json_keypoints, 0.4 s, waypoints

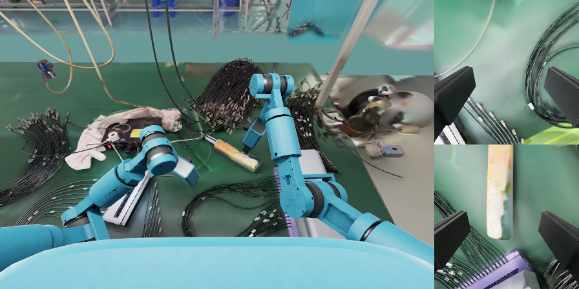R 564 -133 134, 12 17 -98, 82 -57 0, 72. L 429 115 108, 17 -12 -98, -57 -82 0, 72. Base. Head 0 52. Camera 63 2 762, 62 0 -79, -1 -100 0
{"right": {"points": [550.3, -153.1, 251.5, 526.7, -106.2, 134.2, 602.1, -158.8, 134.1]}, "left": {"points": [408.0, 128.9, 224.8, 402.7, 77.0, 107.5, 455.0, 152.2, 107.6]}, "base": [0.0, 0.0, 0.000], "head": [0.000, 0.905]}

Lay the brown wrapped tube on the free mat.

{"right": {"points": [541.7, -143.2, 169.6, 518.2, -95.6, 52.6, 593.1, -149.1, 52.0]}, "left": {"points": [407.8, 129.1, 224.7, 402.5, 76.9, 107.4, 455.0, 152.5, 107.5]}, "base": [-0.1, 0.0, 0.000], "head": [0.000, 0.904]}
